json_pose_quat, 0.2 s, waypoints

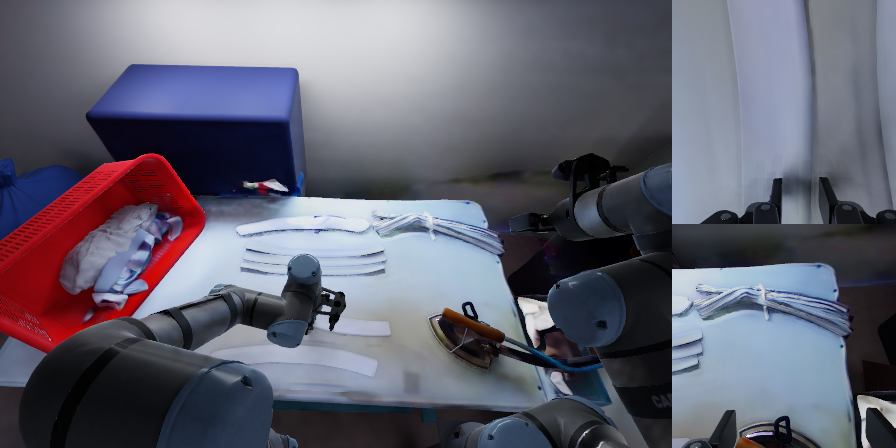R 373 -376 424, 48 -1 -88, -1 -100 0, 88. L 321 107 19, 0 0 -100, -98 22 0, 28. Camera -47 31 953, 62 1 -78, 3 -100 1
{"right": {"position": [0.373, -0.376, 0.424], "rotation": [0.001, 0.969, -0.007, 0.248], "gripper": 0.088}, "left": {"position": [0.321, 0.107, 0.019], "rotation": [0.001, 0.624, -0.781, -0.002], "gripper": 0.028}}

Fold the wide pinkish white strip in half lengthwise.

{"left": {"position": [0.321, 0.107, 0.017]}}
